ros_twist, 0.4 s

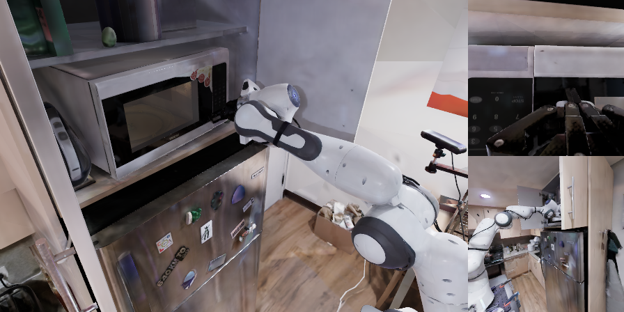R 843 -220 83, 91 -2 -42, 2 100 1, 0. Camera 252 540 512, 46 -72 -52, -84 -54 0

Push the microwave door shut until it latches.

twist: {linear: {x: -0.070, y: -0.048, z: -0.029}, angular: {x: 0.00, y: -0.03, z: 0.08}}
gripper: {position: 0.000}
